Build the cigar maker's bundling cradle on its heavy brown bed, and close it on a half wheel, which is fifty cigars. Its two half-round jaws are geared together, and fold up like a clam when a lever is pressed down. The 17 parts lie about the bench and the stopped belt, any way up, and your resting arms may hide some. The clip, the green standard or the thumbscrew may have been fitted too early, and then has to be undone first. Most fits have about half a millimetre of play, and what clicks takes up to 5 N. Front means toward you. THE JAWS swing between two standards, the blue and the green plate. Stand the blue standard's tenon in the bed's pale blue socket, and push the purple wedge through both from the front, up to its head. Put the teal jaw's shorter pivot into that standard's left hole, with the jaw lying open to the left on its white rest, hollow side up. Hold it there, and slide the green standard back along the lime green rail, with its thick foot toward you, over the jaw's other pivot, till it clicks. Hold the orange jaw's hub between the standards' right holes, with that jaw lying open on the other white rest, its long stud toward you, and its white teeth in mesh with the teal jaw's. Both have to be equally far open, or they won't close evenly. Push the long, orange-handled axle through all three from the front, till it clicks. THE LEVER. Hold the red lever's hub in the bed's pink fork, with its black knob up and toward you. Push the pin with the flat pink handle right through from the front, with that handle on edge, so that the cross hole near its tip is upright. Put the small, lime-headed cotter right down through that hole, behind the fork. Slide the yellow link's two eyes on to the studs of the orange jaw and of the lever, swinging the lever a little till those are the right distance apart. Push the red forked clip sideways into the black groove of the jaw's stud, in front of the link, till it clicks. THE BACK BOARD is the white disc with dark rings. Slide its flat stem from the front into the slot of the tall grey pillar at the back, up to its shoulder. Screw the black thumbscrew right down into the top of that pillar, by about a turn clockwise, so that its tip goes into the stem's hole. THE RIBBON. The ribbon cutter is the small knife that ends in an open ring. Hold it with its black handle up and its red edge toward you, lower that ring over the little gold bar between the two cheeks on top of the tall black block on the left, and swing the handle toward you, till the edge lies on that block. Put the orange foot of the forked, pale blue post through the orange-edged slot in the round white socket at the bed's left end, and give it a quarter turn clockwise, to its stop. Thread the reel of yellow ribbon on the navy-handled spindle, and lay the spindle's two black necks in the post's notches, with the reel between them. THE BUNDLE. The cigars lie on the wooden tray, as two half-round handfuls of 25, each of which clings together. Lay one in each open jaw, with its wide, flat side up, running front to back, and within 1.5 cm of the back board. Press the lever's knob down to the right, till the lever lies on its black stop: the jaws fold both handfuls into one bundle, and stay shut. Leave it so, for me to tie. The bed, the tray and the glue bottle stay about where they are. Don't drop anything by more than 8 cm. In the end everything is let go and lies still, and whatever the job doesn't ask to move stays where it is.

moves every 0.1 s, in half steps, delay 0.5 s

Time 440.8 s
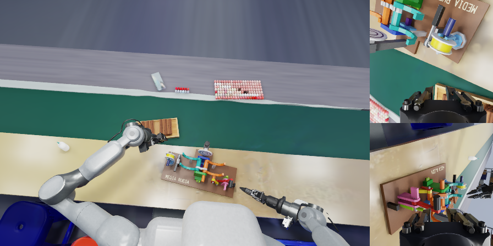C563 R569766292426549546451414514034e633666192 L473775360544586525414548483027e379711280

L458512603511504545500e587452571
L464496570508502530500e557466541
L480494535505500512500e523484515
L489498511
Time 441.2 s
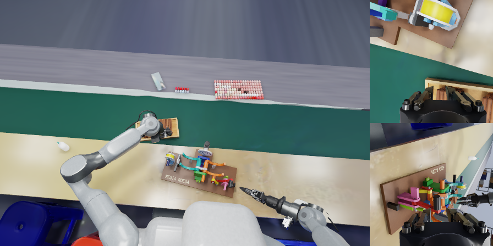C563 R569766292426549546451414514034e633666192 L476789373527594521406530487027e391710297

hold
hold
hold
L500500500500500502540
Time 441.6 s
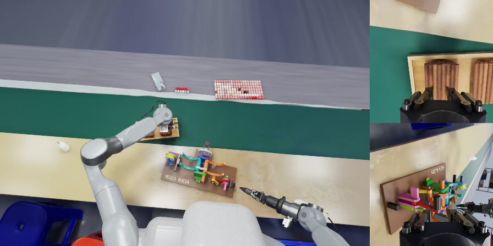C563 R569766292426549546451414514034e633666192 L470794392500596526400502491027e409701312

L500500502500500502540
L500500502500500500540
L498498500500500500532
L498500500500500500521
L500500500500500500510
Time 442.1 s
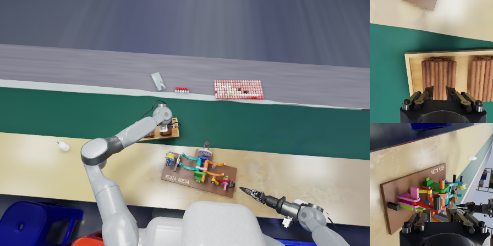C563 R569766292426549546451414514034e633666192 L469794393499596527400501491032e409701312

hold
hold
hold
hold
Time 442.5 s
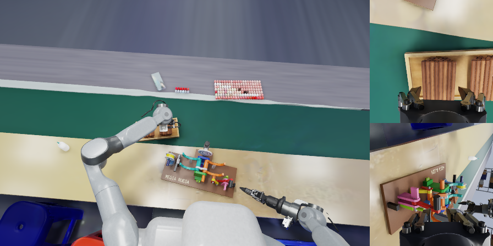C563 R569766292426549546451414514034e633666192 L469794393499596527400501491082e409701312

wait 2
L502508502
L502516504
L500520504500500502500
L498520504
L500516504498500502500
L500516504e513490509
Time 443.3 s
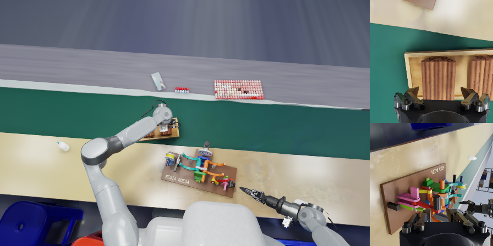C563 R569766292426549546451414514034e633666192 L469794393499596527400501491088e409701313

L500512504e510486507
L496508504
L496506504
L498508504
